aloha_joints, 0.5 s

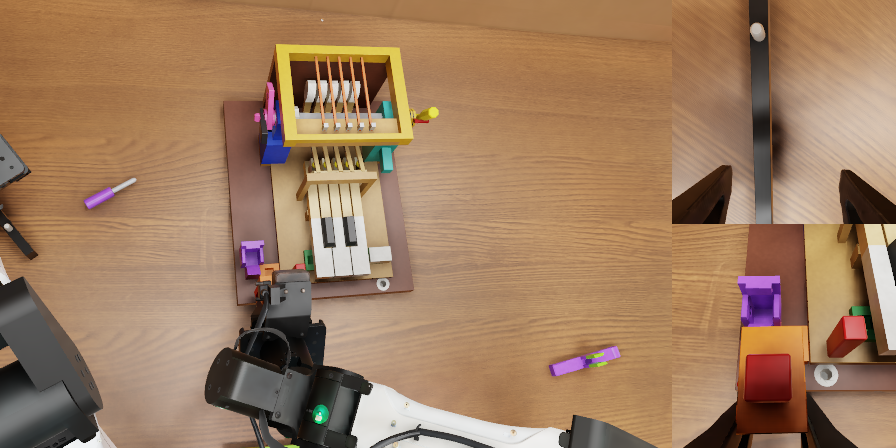R joints 70 112 71 -28 38 59, 248 106 81, 68 7 -73, 7 -100 -3, 26. L joints 27 122 95 -47 -1 -12, 425 464 69, 24 13 -96, 61 -79 4, 58. Camera 140 206 860, 27 -23 -93, -6 -97 23
[0.470, 2.137, 1.664, -0.823, -0.022, -0.203, 0.61, 1.216, 1.947, 1.232, -0.494, 0.666, 1.030, 0.28]

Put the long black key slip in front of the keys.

[0.486, 2.141, 1.645, -0.816, -0.043, -0.200, 0.62, 1.216, 1.952, 1.220, -0.498, 0.685, 1.036, 0.00]
